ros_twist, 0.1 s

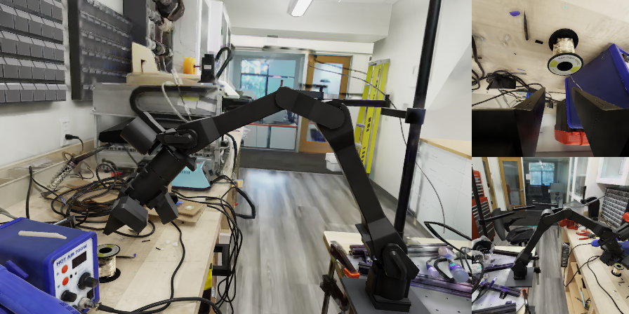R 548 -5 105, 63 13 -76, -24 97 -3, 33. Camera 285 562 381, 4 -98 -21, -100 -6 6

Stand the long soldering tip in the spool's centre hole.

twist: {linear: {x: 0.002, y: 0.012, z: -0.022}, angular: {x: -1.69, y: -0.29, z: 1.88}}
gripper: {position: 0.017}
